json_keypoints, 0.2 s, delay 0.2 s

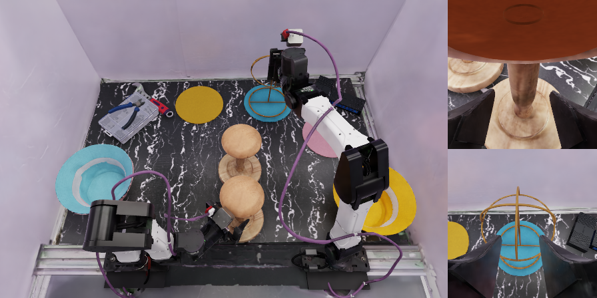R 556 -156 275, 97 1 -26, 1 -100 0, 50. L 123 -9 95, 68 -73 -5, -73 -68 -2, 71. Camera -156 16 958, 50 2 -86, 0 -100 -2
{"right": {"points": [440.2, -156.9, 305.6, 555.9, -121.1, 274.9, 556.5, -191.0, 275.0]}, "left": {"points": [41.2, 78.3, 101.2, 89.9, -40.1, 93.9, 156.1, 21.7, 95.4]}}

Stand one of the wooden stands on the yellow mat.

{"right": {"points": [438.9, -154.0, 303.7, 554.5, -117.5, 273.1, 555.2, -187.8, 272.5]}, "left": {"points": [43.4, 71.5, 104.7, 92.3, -47.0, 101.8, 158.3, 14.6, 102.2]}}
